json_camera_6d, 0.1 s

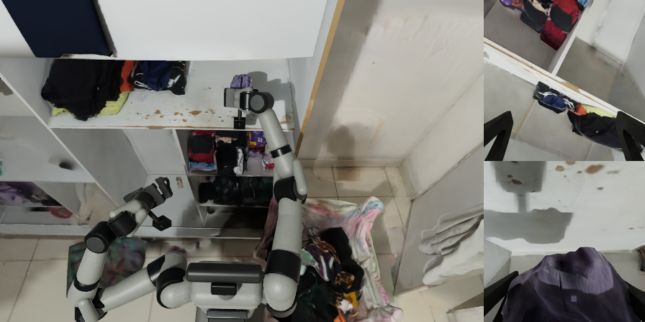R -2 -244 1107, 3 -26 96, -100 -5 1, 76. L -277 83 925, 5 -36 93, -87 44 22, 89. Camera 920, 0 -53 -85
{"right": {"position": [-0.002, -0.244, 1.107], "rotation": [-0.044, 0.963, 0.266, -0.999, -0.050, 0.015], "gripper": 0.076}, "left": {"position": [-0.277, 0.083, 0.925], "rotation": [0.495, 0.819, 0.291, -0.867, 0.445, 0.224], "gripper": 0.089}}

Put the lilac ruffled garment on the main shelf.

{"right": {"position": [-0.015, -0.234, 1.143], "rotation": [-0.026, 0.975, 0.223, -1.000, -0.027, 0.004], "gripper": 0.036}, "left": {"position": [-0.277, 0.083, 0.925], "rotation": [0.495, 0.819, 0.290, -0.867, 0.445, 0.224], "gripper": 0.089}}
